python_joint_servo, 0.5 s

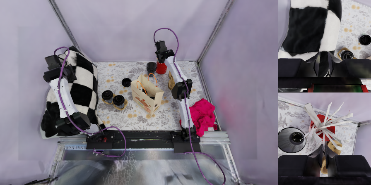R joints 18 140 148 -55 21 -7, 581 -174 204, 73 -13 -67, 14 -93 34, 5. L joints 27 82 97 -61 6 6, 316 456 312, 67 22 -71, 32 -95 0, 24. Camera -184 4 957, 51 2 -86, 1 -100 -2
right.servo_j([0.321, 2.451, 2.590, -0.954, 0.374, -0.114])
right.gripper.move(0.005)
left.servo_j([0.471, 1.426, 1.695, -1.067, 0.107, 0.104])
left.gripper.move(0.024)

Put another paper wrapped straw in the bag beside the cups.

right.servo_j([0.321, 2.447, 2.579, -0.922, 0.371, -0.110])
right.gripper.move(0.002)
